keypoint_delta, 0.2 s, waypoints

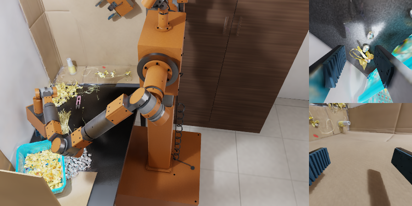R -282 770 1411, -77 63 13, -62 -78 7, 88. L -586 1147 823, -21 97 -12, 73 7 -68, 39. Camera 1196, 0 74 68, 100 0 0

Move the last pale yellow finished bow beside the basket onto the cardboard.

R500500500 L499507498500500497494498490
